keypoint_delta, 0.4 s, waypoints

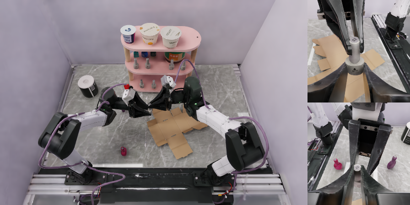R -17 699 444, -99 1 -12, -12 3 99, 12. L -25 749 442, 99 -4 -14, -15 -6 -99, 27. Camera 966, 0 84 54, 100 0 0

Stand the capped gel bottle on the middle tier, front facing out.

R494498447499500612519499585 L502493445505501631480496577
